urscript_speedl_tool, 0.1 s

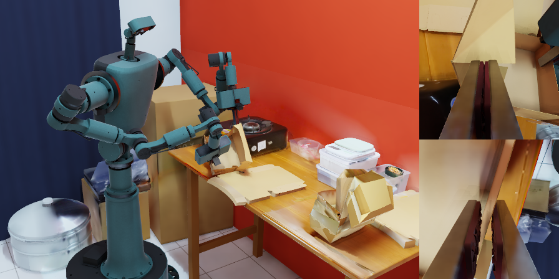R 4 777 1844, -8 75 65, -86 28 -42, 6. L 117 610 1899, 12 98 -18, -85 1 -53, 0. Camera 843, 0 34 94, 100 0 0

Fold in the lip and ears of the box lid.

speedl(in_tool([-0.048, -0.012, -0.008, 0.22, -0.42, 0.15]), a=5) # right
rq_move(255) # right
speedl(in_tool([0.016, -0.003, -0.010, 0.00, 0.00, 0.00]), a=5) # left
rq_move(255) # left
